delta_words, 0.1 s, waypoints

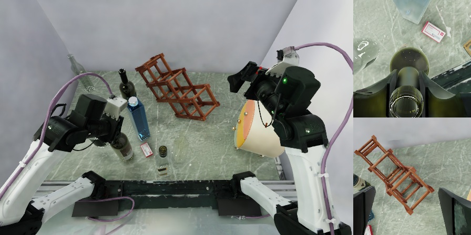R 237 423 406, -15 21 96, 95 30 8, 87. L -211 613 300, 28 80 54, 88 1 -47, 28. Camera 854, 3 85 52, 100 -4 0

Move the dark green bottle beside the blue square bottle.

R left 30 down 10 near 20 tipnear 4 ccw 5 tipright 3 L away 2 open 32
